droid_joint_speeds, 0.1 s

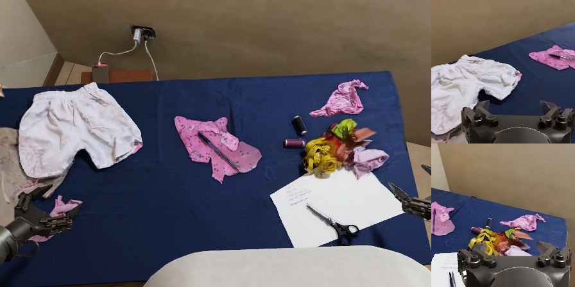R joints 84 -73 -87 117 4 -30 -79, 306 -442 208, 75 33 -58, 41 -91 1, 89. L joints 120 -49 -71 -125 -30 26 36, 301 334 164, 65 -40 -65, -51 -86 2, 89. Camera 104 -4 1063, 33 -1 -95, -4 -100 0

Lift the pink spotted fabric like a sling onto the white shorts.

[0.00, 0.00, 0.00, 0.00, 0.00, 0.00, 0.00, 0.00, 0.16, 0.82, 0.08, 0.50, -0.28, -0.27, 0.18, 0.00]
